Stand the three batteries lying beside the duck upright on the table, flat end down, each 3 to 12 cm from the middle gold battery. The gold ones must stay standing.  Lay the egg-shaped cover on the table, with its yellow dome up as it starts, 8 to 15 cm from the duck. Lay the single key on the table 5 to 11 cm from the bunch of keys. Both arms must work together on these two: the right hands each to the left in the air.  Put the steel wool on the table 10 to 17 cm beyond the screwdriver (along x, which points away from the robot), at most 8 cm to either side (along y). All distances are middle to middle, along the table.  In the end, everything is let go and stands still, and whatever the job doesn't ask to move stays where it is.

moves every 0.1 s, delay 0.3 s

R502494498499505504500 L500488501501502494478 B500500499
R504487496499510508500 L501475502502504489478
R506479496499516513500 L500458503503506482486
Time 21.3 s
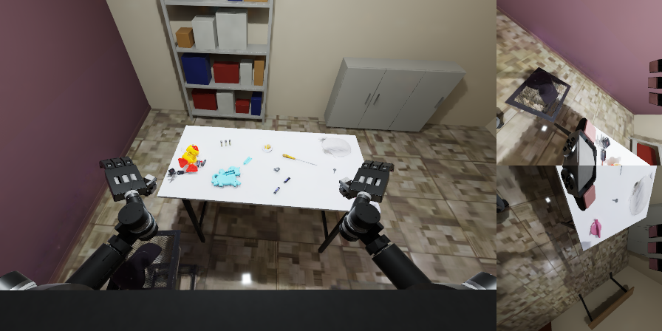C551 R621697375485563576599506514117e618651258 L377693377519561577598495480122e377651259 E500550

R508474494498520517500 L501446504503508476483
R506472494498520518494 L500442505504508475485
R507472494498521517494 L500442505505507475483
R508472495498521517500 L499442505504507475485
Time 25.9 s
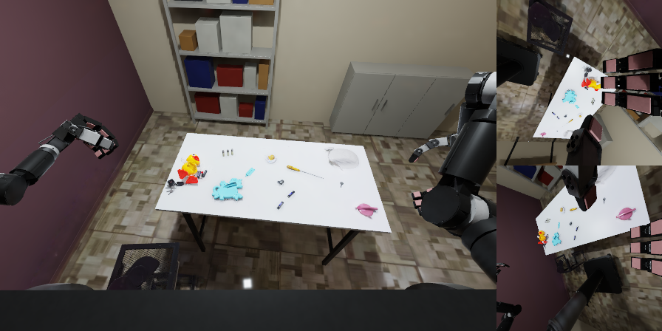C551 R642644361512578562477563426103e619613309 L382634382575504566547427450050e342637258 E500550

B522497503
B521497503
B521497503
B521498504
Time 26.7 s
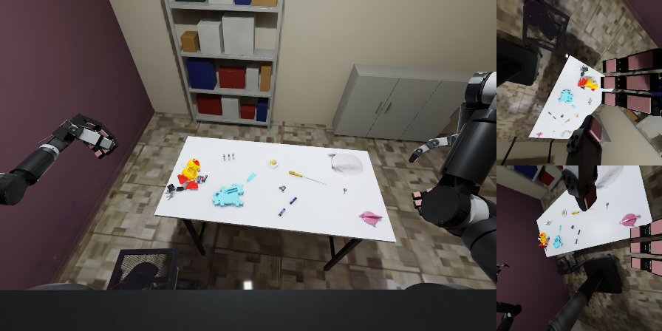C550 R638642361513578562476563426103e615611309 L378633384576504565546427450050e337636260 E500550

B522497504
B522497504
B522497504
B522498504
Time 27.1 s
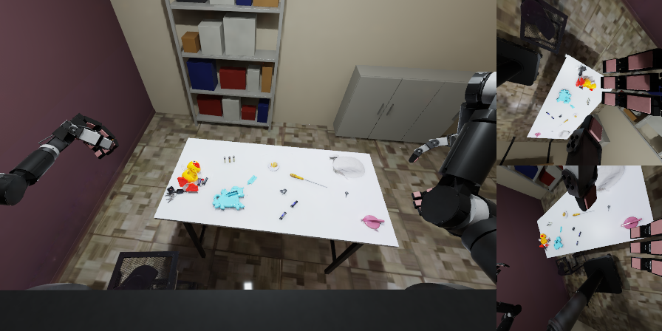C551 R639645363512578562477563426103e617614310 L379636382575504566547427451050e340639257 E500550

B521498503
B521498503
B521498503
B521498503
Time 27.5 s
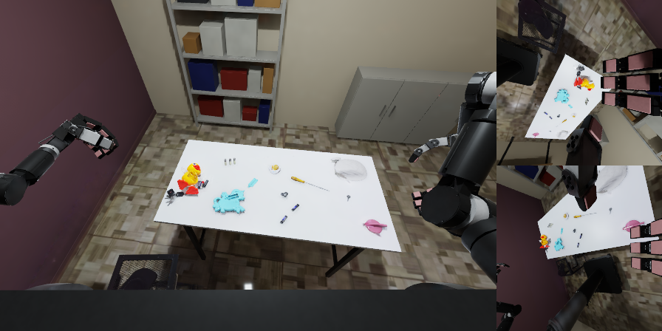C550 R637641362512578562478563426103e616610310 L377631380575504566547427451050e339635255 E500550

B521497504
B521497504
B521497504
B521498504
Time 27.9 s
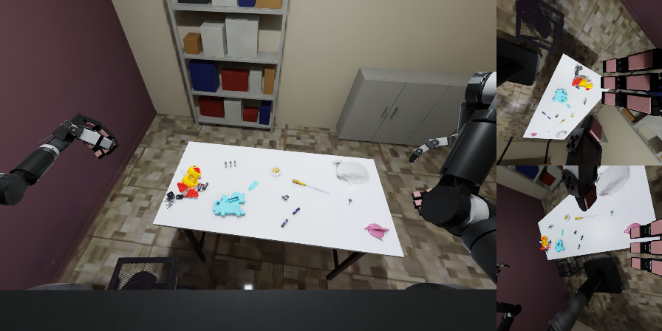C550 R641642367512578562478563426103e620611315 L381632386575504566547427451050e343636261 E500550

B522498503
B522498503
B522498503
B522498504
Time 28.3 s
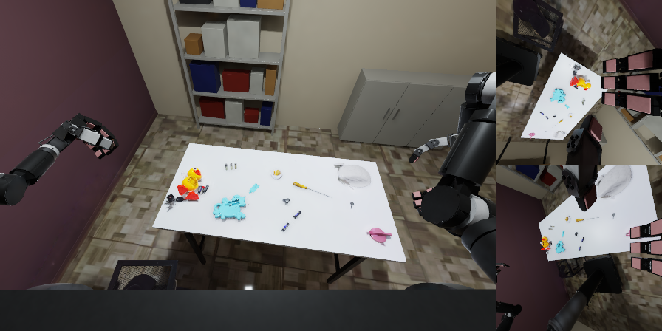C551 R638647359513578562477563426103e615616307 L378637381576504565546427450050e337641257 E500550

B521498504
B521498504
B521498504
B521498503
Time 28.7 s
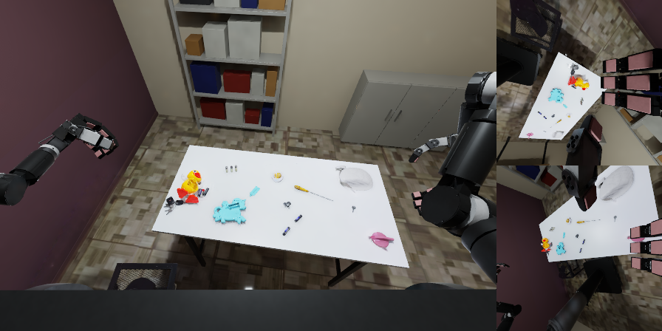C551 R640642363512578562477563426103e618611310 L380632382575504566547427451050e341636258 E500550

B521498503
B521498503
B521498503
B521498504
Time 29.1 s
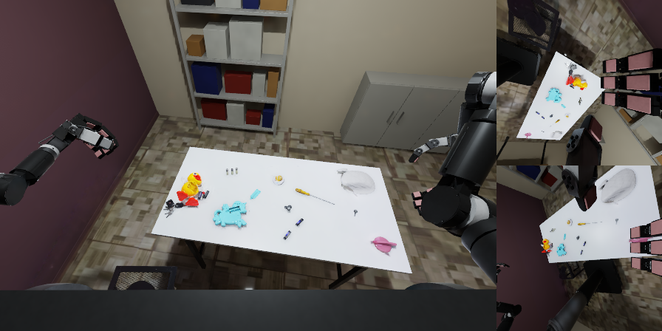C551 R638646365512578562477563426103e616615313 L377637384575504566547427451050e339640259 E500550

B521498504
B522498504
B522498504
B522499503
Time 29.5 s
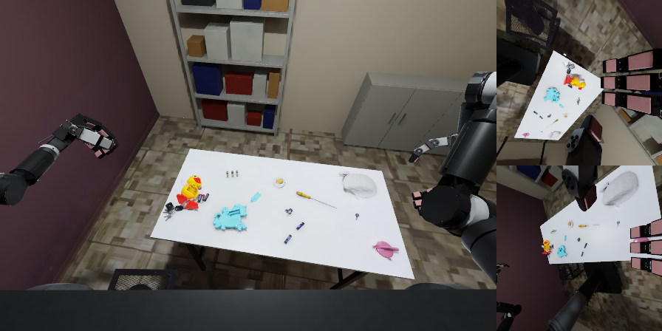C551 R642644363513578562477563426103e619612311 L382634384576504565546427450050e342637259 E500550

B522499503
B521499503
B521499503
B521499504
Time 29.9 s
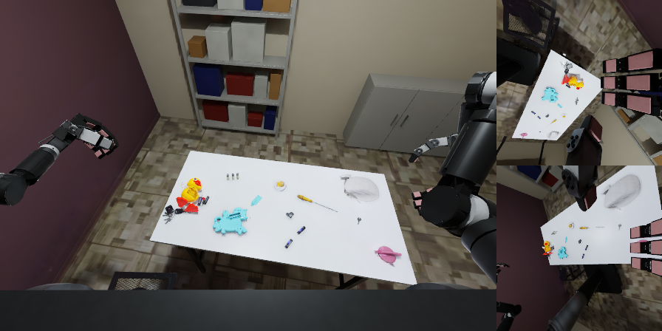C551 R639644360513578562477563426103e616613308 L379634382576504565546427450050e339638258 E500550

B521499504
B521499504
B521499504
B517500503
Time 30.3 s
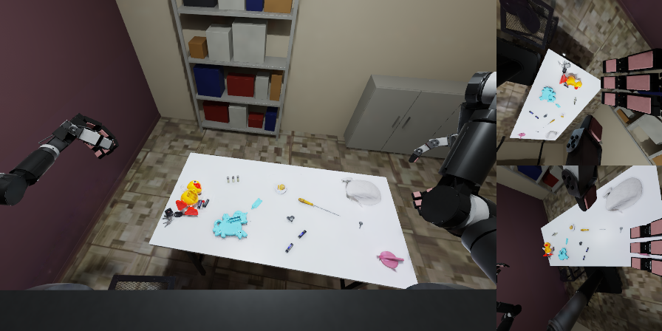C551 R644645363512578562478563426103e622613310 L384635381575504566547427451050e345638256 E500550

B512500502
B507501501
hold
hold
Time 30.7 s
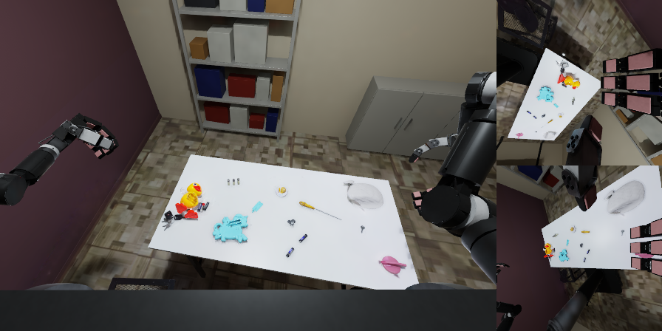C551 R641644363512578562477563426103e619613311 L381634384575504566547427450050e342638259 E500550

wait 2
R500507500e500506500 L500507500e501507501
R500514500e500513500 L500514500e501514501
R500516499e500518502 L500516499e499519503
R500518500e500520502 L500518500e499521503
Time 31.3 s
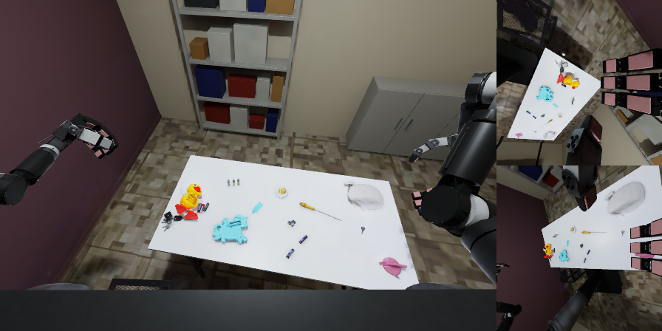C551 R641644363512577562477563426103e619613310 L381635383575504566547427450050e342638259 E500550

R500518501e501518501 L500518500e499519502
R500518500e501517501 L500517500e500517501
R501518500e500517500 L500517500e500517501
R500516500e500518502 L500517500e499519503
